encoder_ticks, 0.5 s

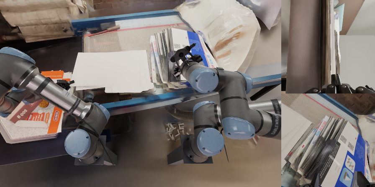R joints -8 -37 -131 -97 41 44, 356 -196 345, 76 -5 -65, 37 -79 49, 65. L joints -24 -138 -99 -123 41 90, 451 493 32, 42 -91 0, 0 1 100, 3. Camera -130 19 941, 47 -1 -88, -1 -100 0
1959,1628,554,945,2511,2544,65,1775,476,924,645,2515,3068,3

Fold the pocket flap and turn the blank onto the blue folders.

2079,1464,417,1202,2387,2363,51,1769,530,899,648,2504,3005,0
